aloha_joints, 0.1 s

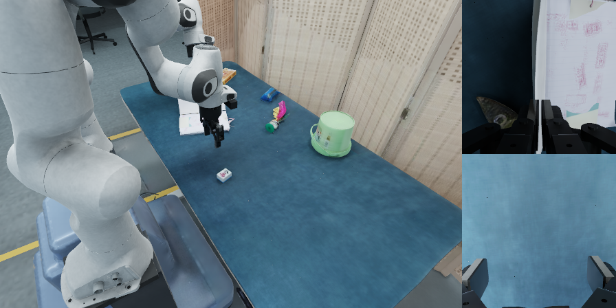R joints 35 11 -2 -143 0 152 -12, 393 3 80, -2 -2 -100, 0 -100 2, 76. L joints 36 21 -18 -119 -18 120 8, 505 338 125, -16 -45 -88, -35 -81 48, 3. Camera 81 -673 692, 37 64 -68, 86 -51 -1
[0.634, 0.370, -0.317, -2.072, -0.319, 2.086, 0.133, 0.04, 0.615, 0.184, -0.039, -2.491, -0.003, 2.652, -0.205, 0.90]

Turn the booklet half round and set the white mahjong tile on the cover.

[0.575, 0.241, -0.315, -2.212, -0.261, 2.204, 0.044, 0.00, 0.552, 0.119, -0.041, -2.587, 0.018, 2.707, -0.373, 0.90]
